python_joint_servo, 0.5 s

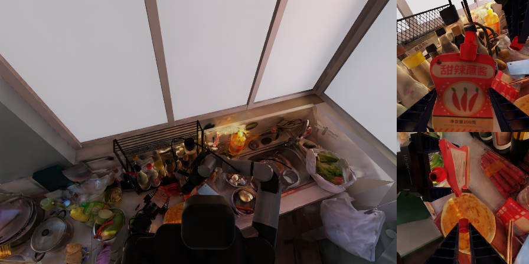R joints -105 -44 90 -96 -129 48 -91, 302 93 223, -20 57 -80, 82 -36 -45, 17. L joints 38 41 -4 -129 -28 -15 54, 313 205 189, 86 -49 -11, -50 -81 -31, 80. Camera -50 6 1248, 62 -1 -79, -1 -100 1
right.servo_j([-1.837, -0.764, 1.574, -1.676, -2.251, 0.837, -1.596])
right.gripper.move(0.017)
left.servo_j([0.668, 0.708, -0.076, -2.258, -0.481, -0.257, 0.935])
left.gripper.move(0.080)

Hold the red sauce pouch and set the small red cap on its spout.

right.servo_j([-2.184, -0.636, 1.729, -1.582, -2.453, 1.042, -1.577])
right.gripper.move(0.000)
left.gripper.move(0.060)
